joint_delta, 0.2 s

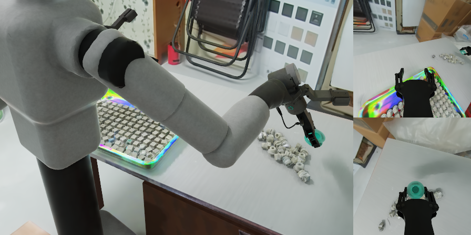R joints 38 29 -25 -64 96 21 -67, 590 -426 98, 43 -33 -84, -80 -57 -19, 56. L joints 4 20 0 -118 -34 53 -2, 491 179 206, 79 -35 -51, -28 -94 21, 72. Camera -366 -699 777, 62 55 -56, 66 -75 0

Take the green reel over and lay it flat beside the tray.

R472506532443548509492489 L488512509524466474490500
